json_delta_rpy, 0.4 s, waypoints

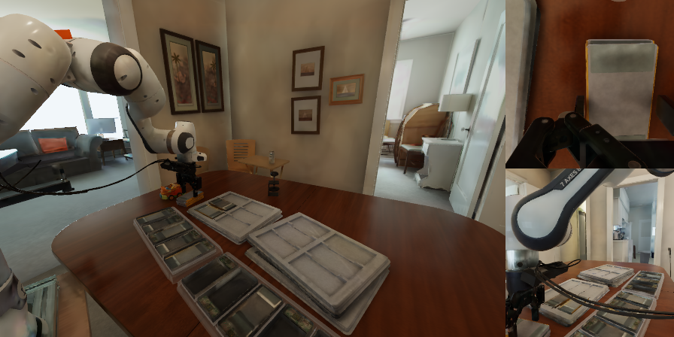R 557 395 39, -3 4 -100, -33 94 4, 72. Camera 181 -494 438, 64 72 -29, 74 -67 -2

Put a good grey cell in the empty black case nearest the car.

{"arm": {"position": {"x": -0.8, "y": -15.4, "z": 13.7}, "rotation": {"roll": -0.3, "pitch": -0.2, "yaw": -10.6}, "grip": 1.00}}
